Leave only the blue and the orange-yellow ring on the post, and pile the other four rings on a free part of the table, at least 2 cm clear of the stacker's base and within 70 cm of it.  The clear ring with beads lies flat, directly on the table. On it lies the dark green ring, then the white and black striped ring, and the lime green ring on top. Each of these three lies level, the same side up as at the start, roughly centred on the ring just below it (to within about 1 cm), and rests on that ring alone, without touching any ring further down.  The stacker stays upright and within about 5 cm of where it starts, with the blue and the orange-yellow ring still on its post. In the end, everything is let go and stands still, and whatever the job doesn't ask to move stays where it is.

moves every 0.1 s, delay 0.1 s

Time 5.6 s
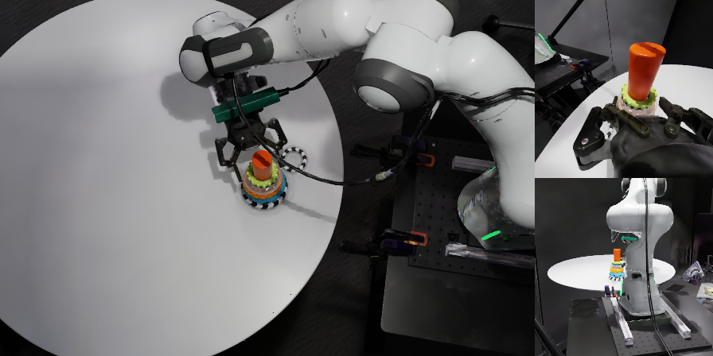C574 R498853353532546418407502464089e555738372

R504504495503499503500
R503501498503499504500
R502500499503499504500
R502500500503499504500
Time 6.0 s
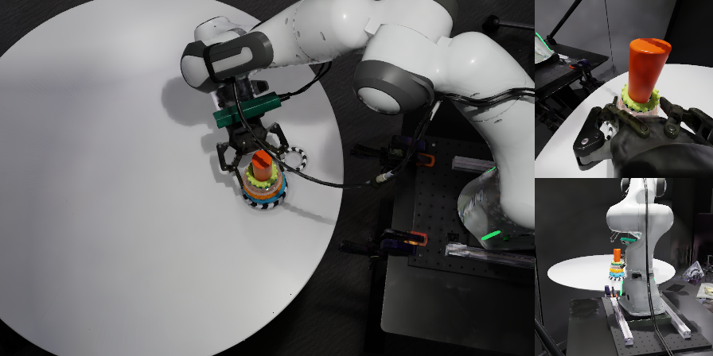C574 R499854352532547418407502465089e555737372

R503500500502499504500
R503500499502499503500
R503500500
R502500500
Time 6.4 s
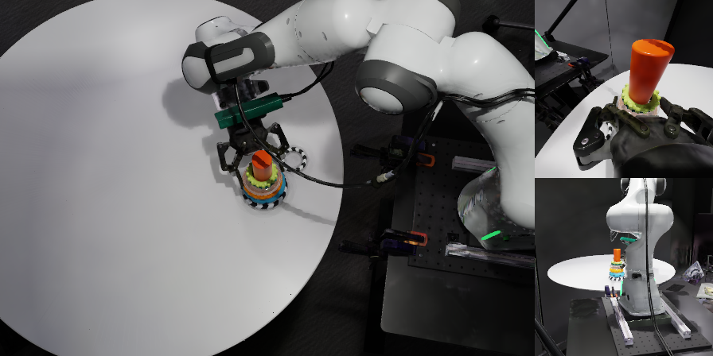C574 R499854351532549419407500464089e555736371

R502501501
R501501502
R500501502
R499501501500501500460
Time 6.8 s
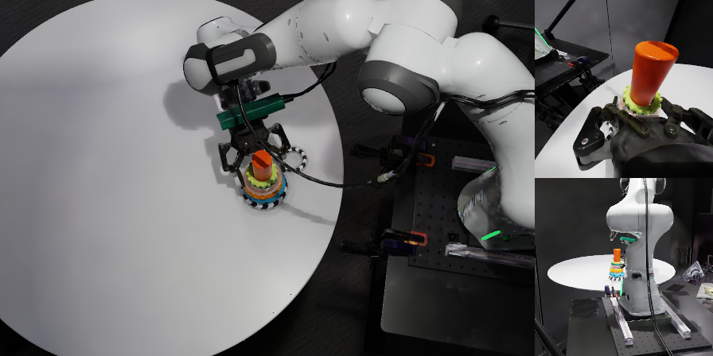C574 R500854351531550419407500464089e555735370

R499501500500500500460
R499501500500500500460
R499501500500500500460
R500495499500500499460
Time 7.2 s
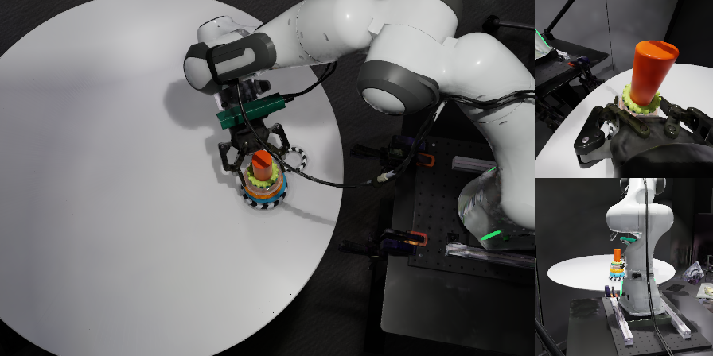C574 R500854352531550419407500464086e556734370

R501489499500501498490
R501476499
R502462498499501497490
R502451498499501497490
R503444498500501497490
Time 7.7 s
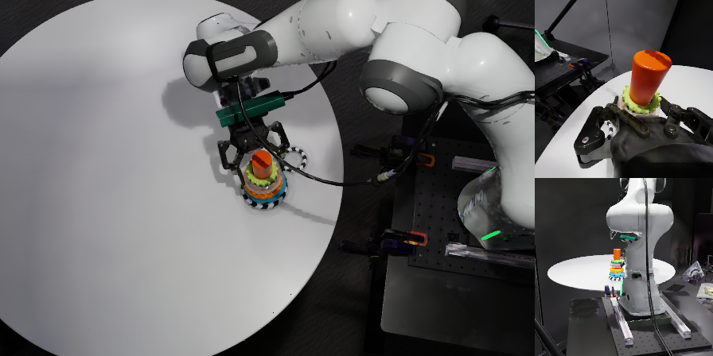C574 R499850352531550419407499464086e557732369

R504442498500501497490
R505443498500501496490
R506445498500501496490
R506447498500501496490
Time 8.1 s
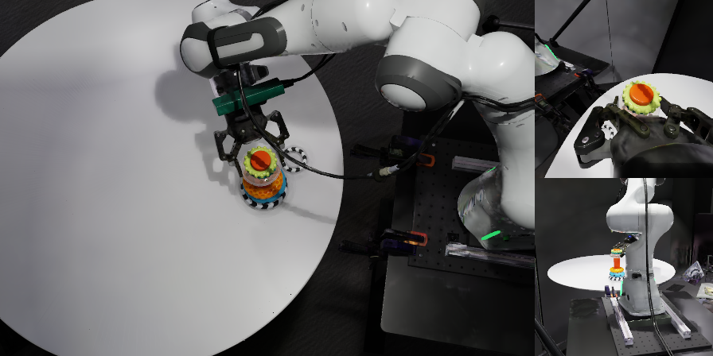C574 R499835352531550419407499464086e561724367

R505456499500501497490
R504465500499500499490
R504477500
R505487500
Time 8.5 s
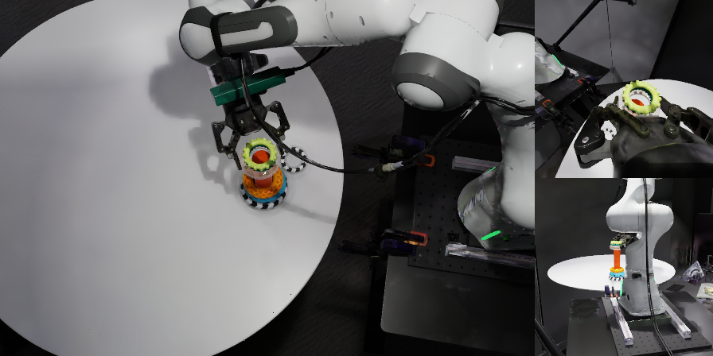C574 R498823351531551419407498463086e566718365

R505493500499501497490
R505495501499501496490
R504494501499501497490
R503494501499501497490
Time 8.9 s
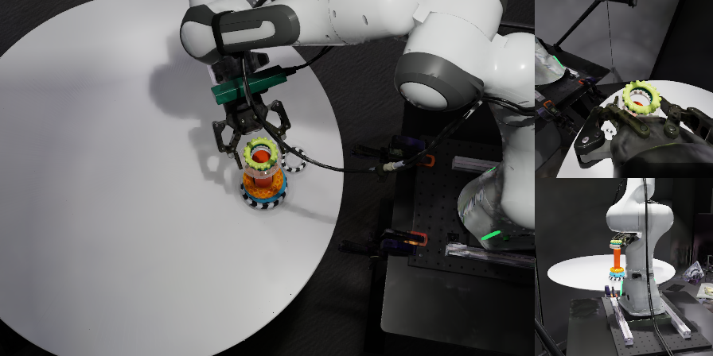C574 R499822351531551419407498463086e566717365

R502494501499501497490
R501495501
R500496501
R499497500
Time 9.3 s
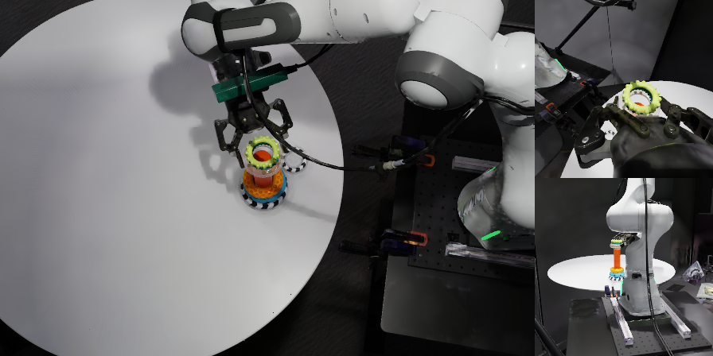C574 R500821352531549419407500464086e567717365

R498498499
R498500499
hold
R498501501
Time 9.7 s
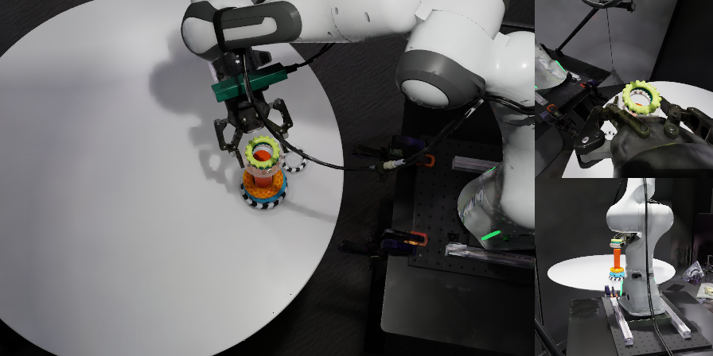C574 R500820351531549419407500464086e567717365

R499501502
R499501502
R499502502
R500502501
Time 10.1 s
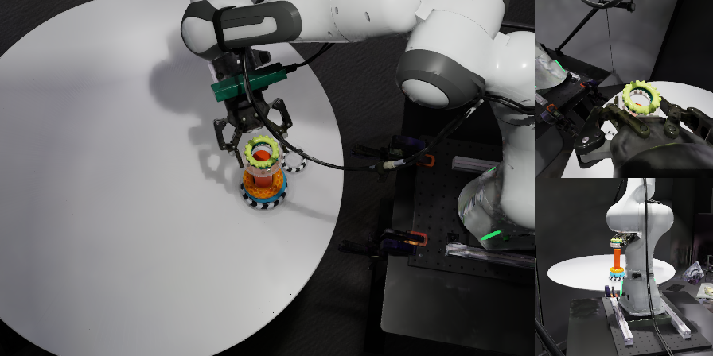C574 R500820351531549419406500465086e567717365

R500502500
R500502500
R500496501
R500490502
R501482511500501500490
R502477521501503500490
R503482534501505500490
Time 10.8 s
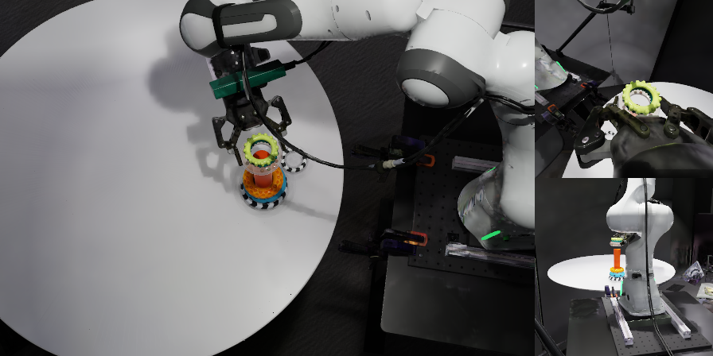C574 R499818352531549418406500465086e567717366

R505488544501506500490
R506495547501507500490
R506509545501506500490
R504521541500505500490
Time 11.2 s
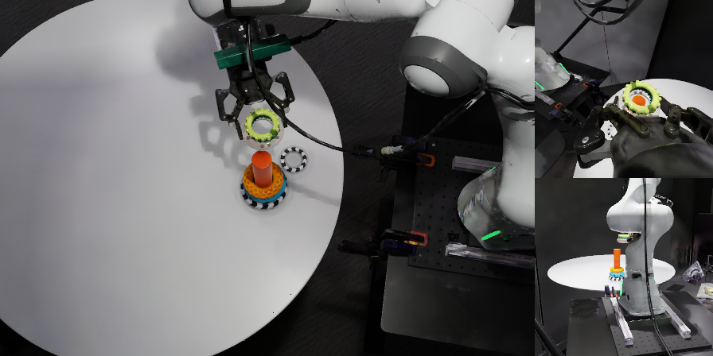C574 R500814365524549416404500472086e569717370

R502531538500504500490
R501540533500503500490
R500546530500502501490
R499549528500501502490
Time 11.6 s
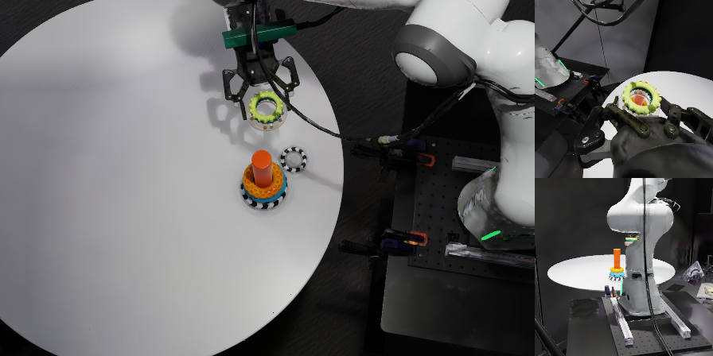C574 R501820375520549415402502479086e569721375

R498539521
R497539521501501503490
R497540523502501503490
R497544526502502503490
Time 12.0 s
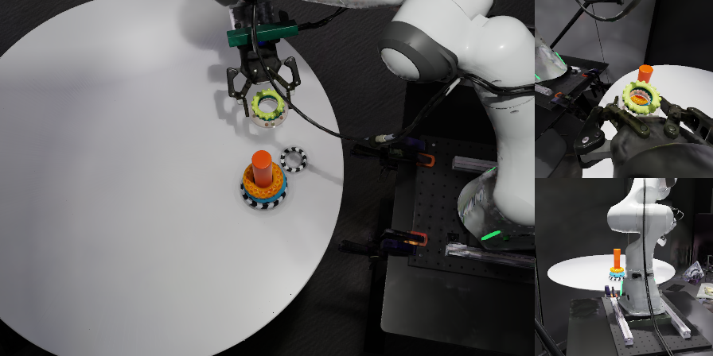C574 R502832381518547414402502481086e566729380

R498536522502501503490
R498538523501501503490
R498541524502502503490
R497546526502502503490
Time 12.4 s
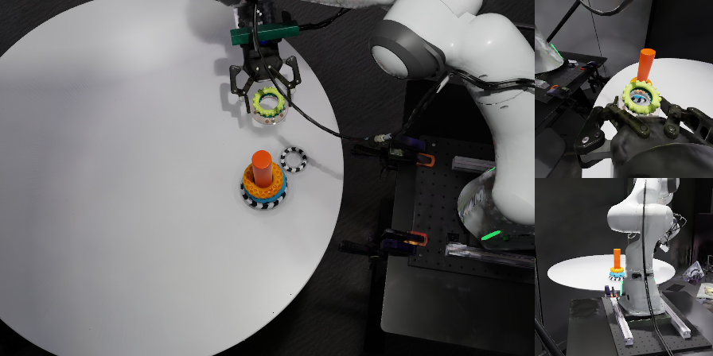C574 R502841387515548413401503484086e564736384

R497537521502501503490
R497539521501501503490
R497542523501502503490
R497544524502502504490
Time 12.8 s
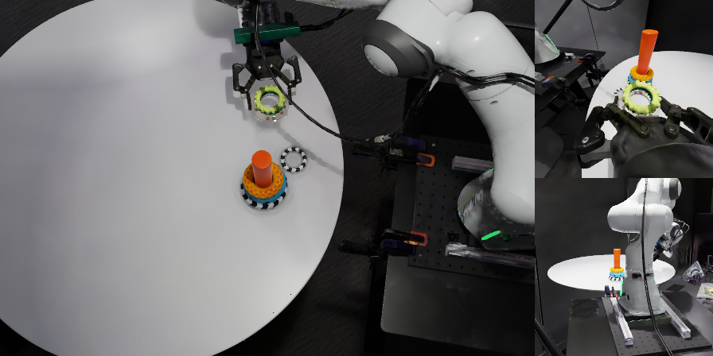C574 R502851392513548413401503487086e563744388

R497536520501501504490
R497534516501501503490
R495530513501500503490
R495528510501500503490
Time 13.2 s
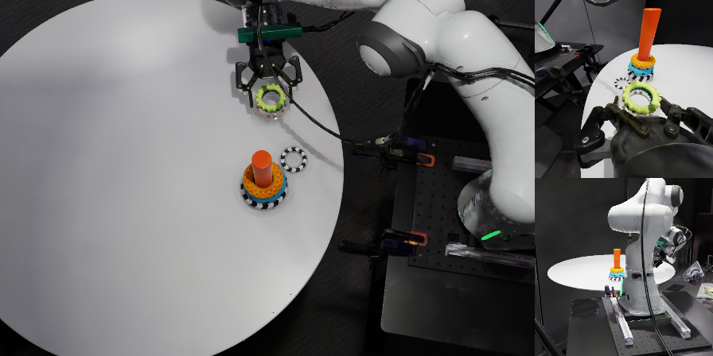C574 R503860397511548413401503489086e562752392

R495525509501500503490
R496522507501500503490
R496520505501500503490
R496518504501500503490
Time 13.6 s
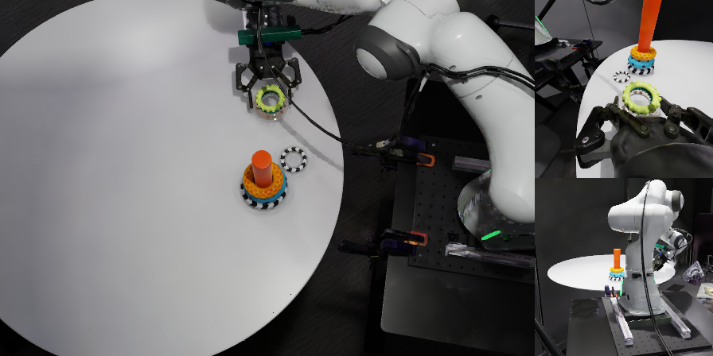C574 R503866399510548413401503490086e562757393

R496517503501500503490
R496517503501500503490
R496517503501500503490
R496514503501500504490
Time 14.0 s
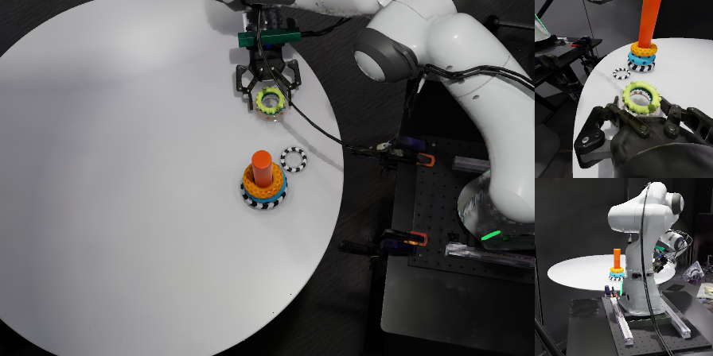C574 R503869399511548413401503490086e561760394

R496512503501500504490
R496509502502500504490
R496508502502500503490
R496507501501500503490
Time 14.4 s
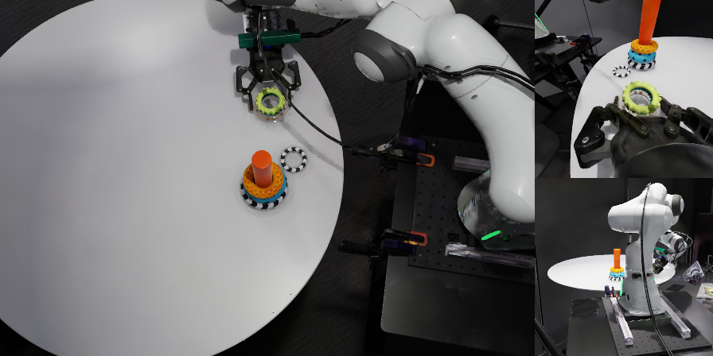C574 R503871400510548413401503490086e561762394

R497506501501500503490
R497506501501500503490
R499505500
R500503500
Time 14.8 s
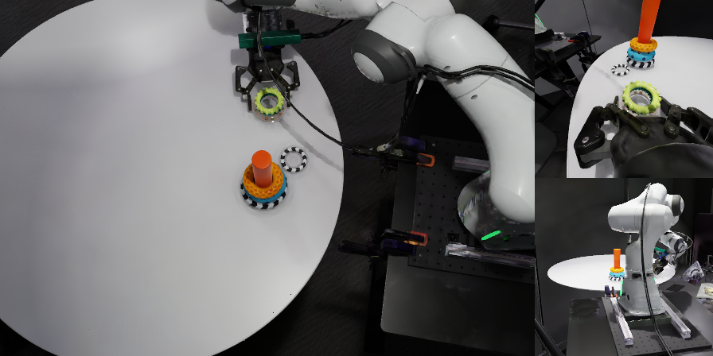C574 R502872400509549413401500490086e561762394

R501502500
R501502500
R501502500
R501502499
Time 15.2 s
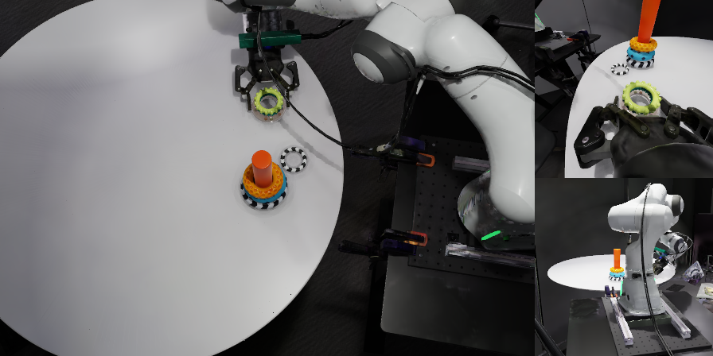C574 R501872400508549413400500490086e561762394

R501502499
R501502500
R501502500
R501501500
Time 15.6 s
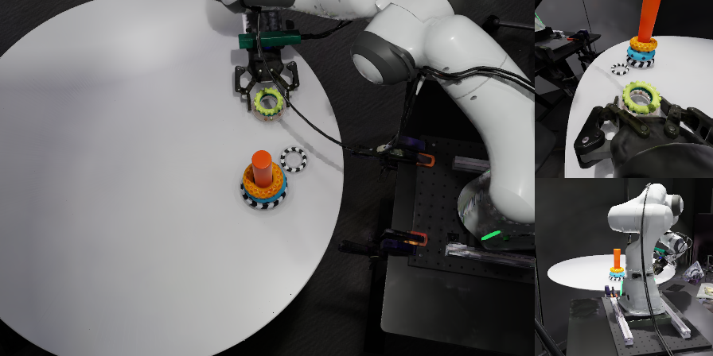C574 R501872400509549413401500490086e561762393

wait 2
R501501500500500500514
R501502500
R501495502
R501488503
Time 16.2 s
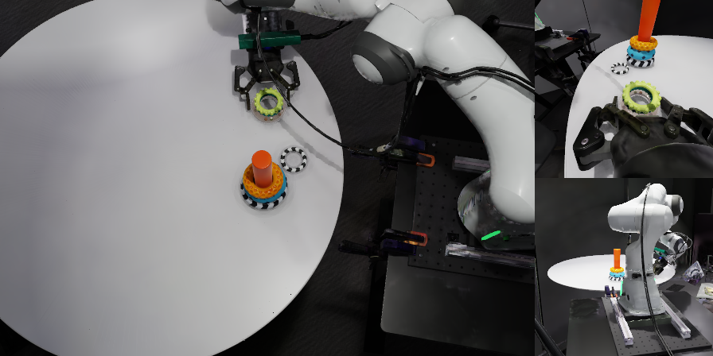C574 R501873400509550414401500490089e561762393

R500473507500499500500
R499460510501498500500
R500459509504493501500
R502463506507489500500
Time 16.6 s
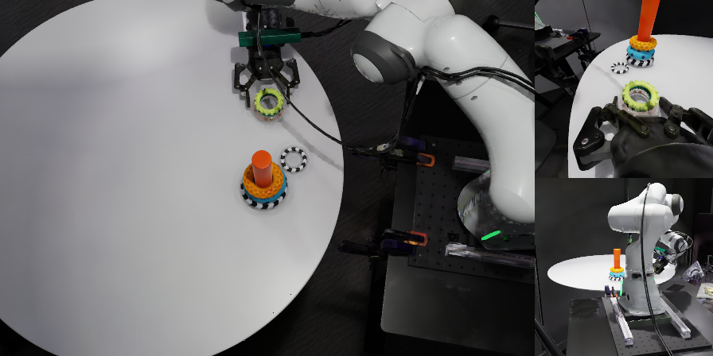C574 R501870402508551414401499490089e561761393

R504471502511483501500
R506478498514480501500
R506483496516478503500
R507485496517478504500
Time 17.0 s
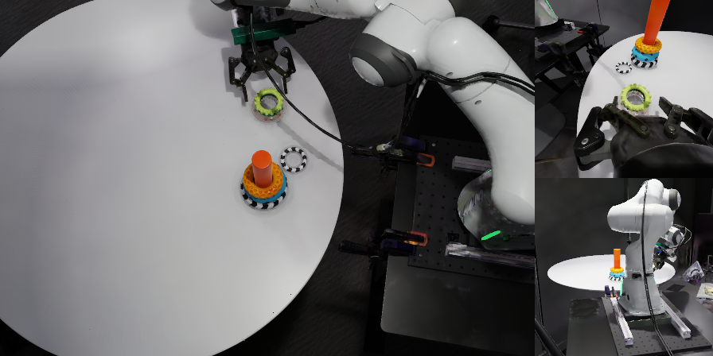C574 R500865404519561423403499476089e559755389

R509485497516478505500
R511484498516479506500
R512483499515479507500
R513483499515479508500
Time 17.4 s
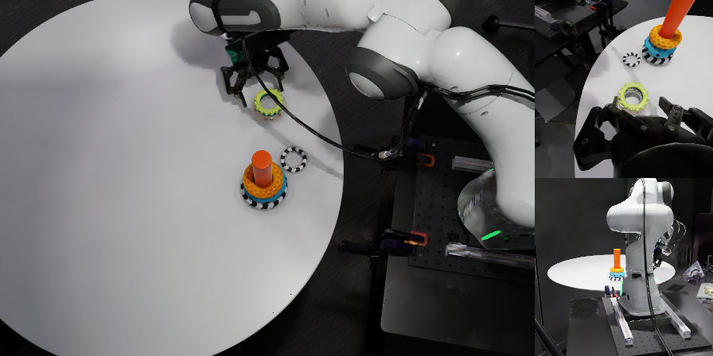C574 R499865404530575440411499455089e556747381

R513482498514479509500
R513482496514479509500
R513482495513478510500
R513482495512478511500
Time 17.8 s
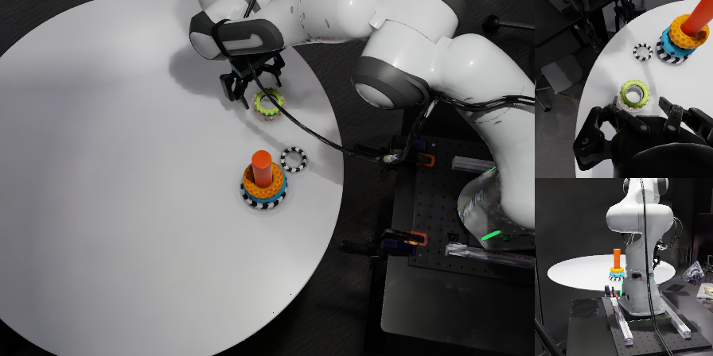C574 R498864405532586460422499437089e556736373

R513482495512478512500
R514482495511479512500
R514482495510479513500
R513482494510478513500
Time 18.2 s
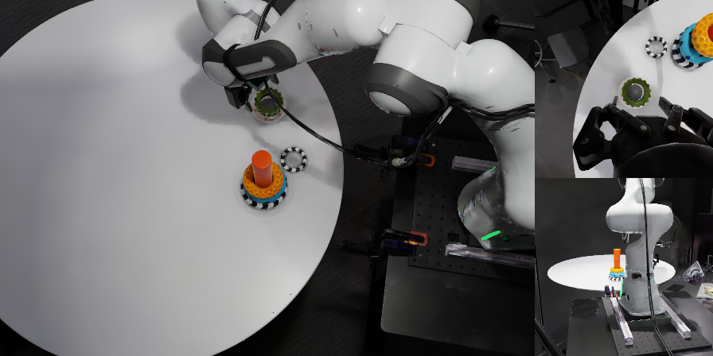C574 R498864405527594478437499422089e559727366

R512482494509478514500
R511483493508478514500
R510483492507478515500
R509483492506478515500
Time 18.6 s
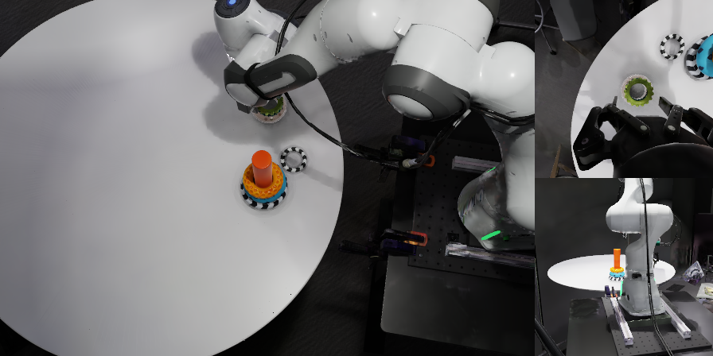C574 R499863406516598492455500411089e564719362

R508483491505481513500
R508483491503484511500
R507484493501489507500
R506485494500493504500
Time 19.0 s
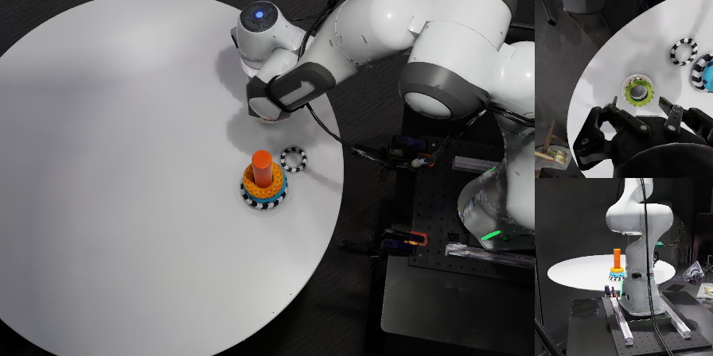C574 R500862405504600500472501404089e568714361

R504487495500496503500
R502488495499498502500
R501489494
R501489495
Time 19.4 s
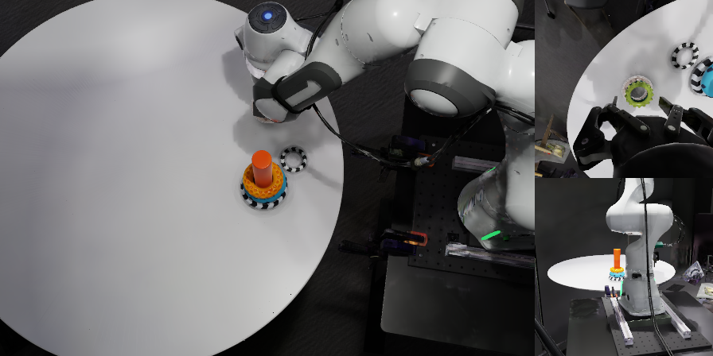C574 R501861405502600500475501403089e570713361

R501489496
R502492498
R502495498
R502499498
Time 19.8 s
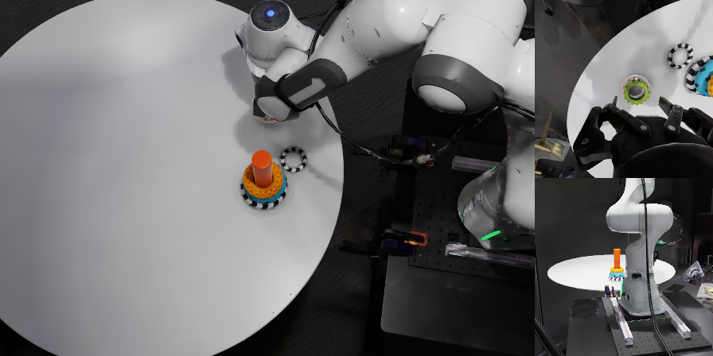C574 R500858404500600500475500403089e572711361

R501502499
R501502499
R500502500
hold
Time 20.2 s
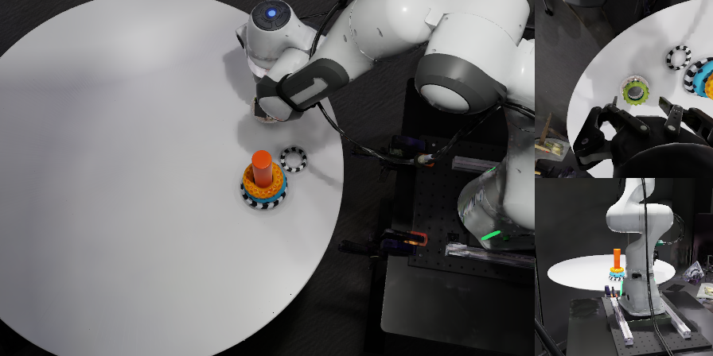C574 R501858404500600500476500403089e572710361

R499501501
R498501501
R498501502
R498501502
R498501502
R498505502501500500493
R498509502500500500493
R499518502500500500494
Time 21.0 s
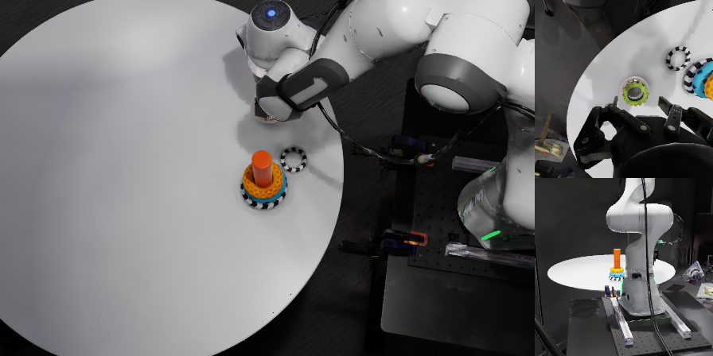C574 R501858404501600499476499403087e572710361

R499525502
R497527502
R495525503
R494518503
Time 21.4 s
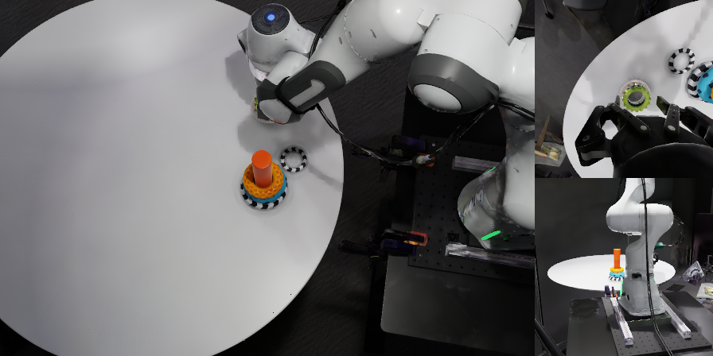C574 R503863403503600499476499403082e570713362

R493511503
R493506503
R493504503
R494503502
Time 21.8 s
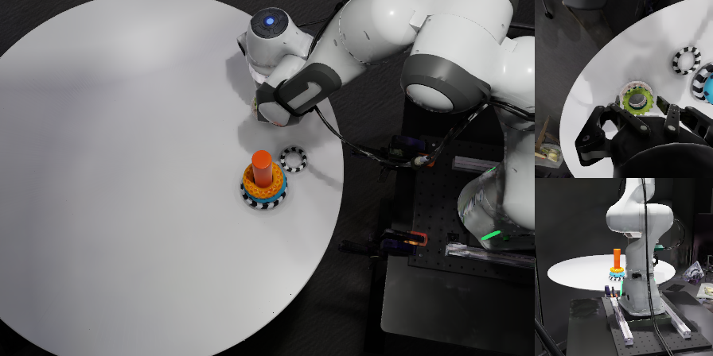C574 R502865404503600499476500403082e568715363

R495504501
R497504500
R498503500
R499501500500500500460
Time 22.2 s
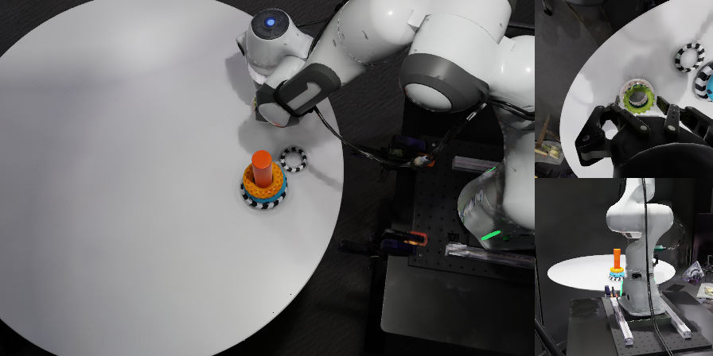C574 R501866404501600500476500403082e568715363

R500499500500500500460
R500499500500500500460
R500499499500500500460
R501493499500500500460
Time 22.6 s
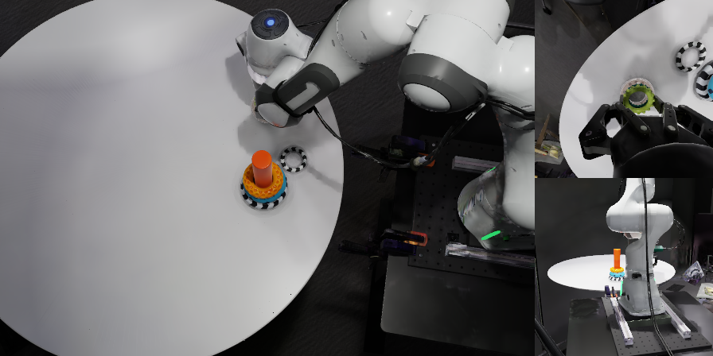C574 R501866404501600500476500403067e568715363

R501486499500500500460
R497477501500498500490
R494468503500496500490
R485474508500491499490
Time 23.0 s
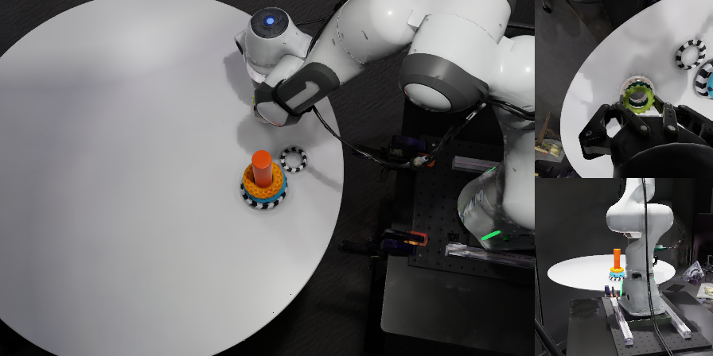C574 R499865405499600500477500403067e568715363

R477483513500486498490
R471495518500483498490
R466505522500480497490
R468512523500482497490
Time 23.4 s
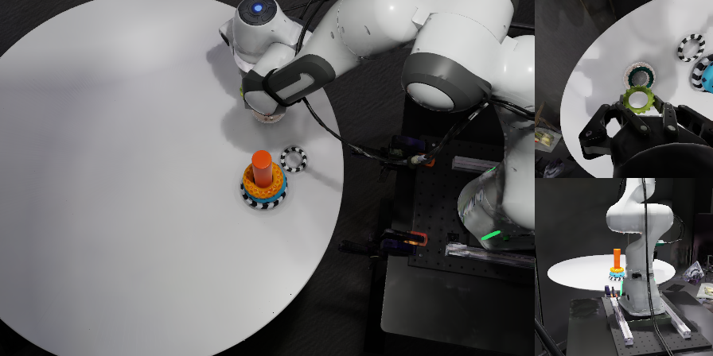C574 R492859408498600500490500401067e568715364

R466517525500481497490
R466517524500482497490
R471515520500484497490
R477518516501488497490
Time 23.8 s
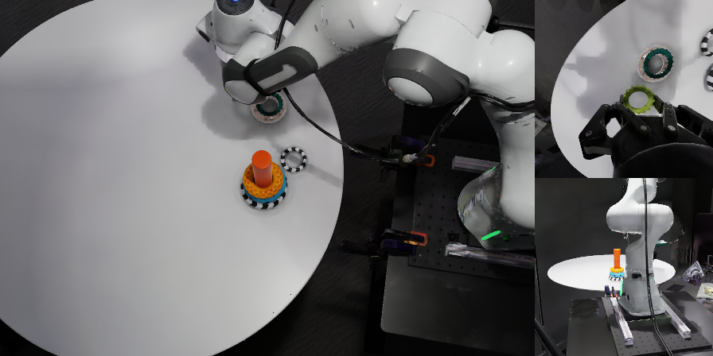C574 R482862414498600499508500400067e563723368

R484519513501491497490
R489520509501493497490
R493516507500495496490
R496514505500496497490
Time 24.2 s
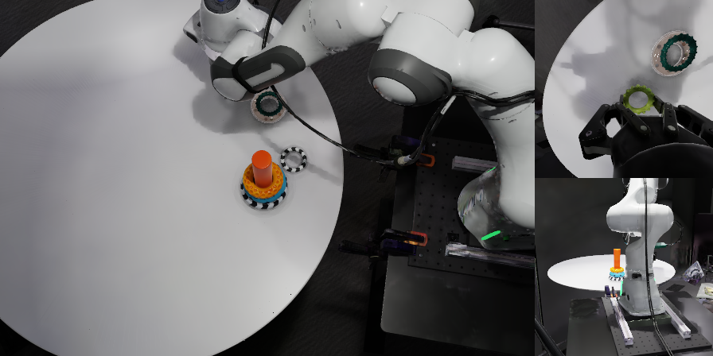C574 R476867417498600500516500401067e559729372

R499512505501497497490
R501511504501498497490
R502510503501498497490
R502510503501498497490
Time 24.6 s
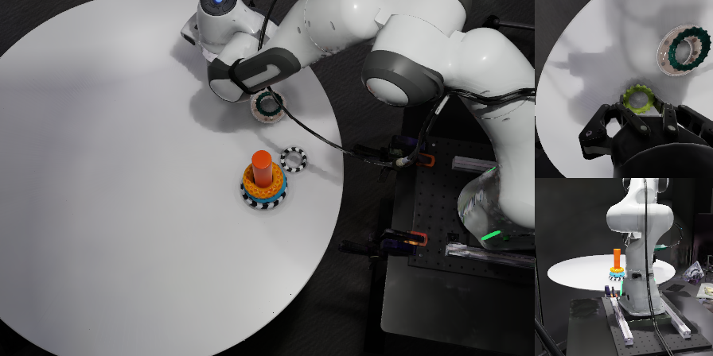C574 R475871418499600499518499402067e558733373

R501510503501498498490
R501508503
R501505503
R501503503
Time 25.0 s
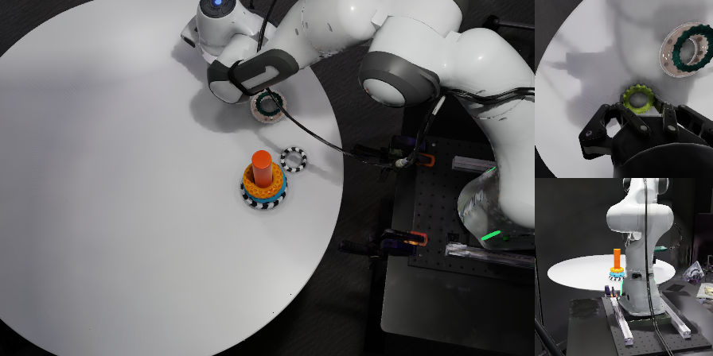C574 R475873418499600499518499402067e557735373

R501501502
R501501502
R501501502
hold
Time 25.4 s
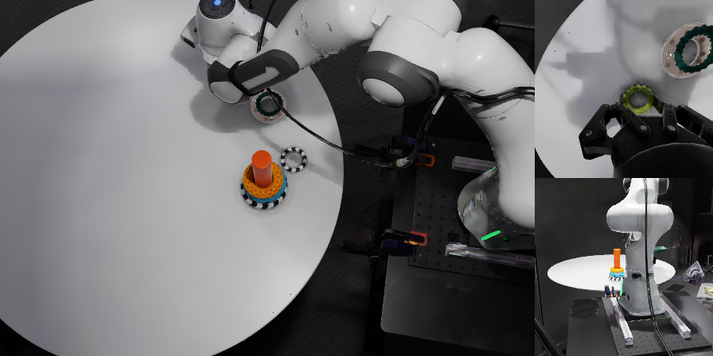C574 R475874418500600499520500402067e557735374

hold
hold
hold
hold
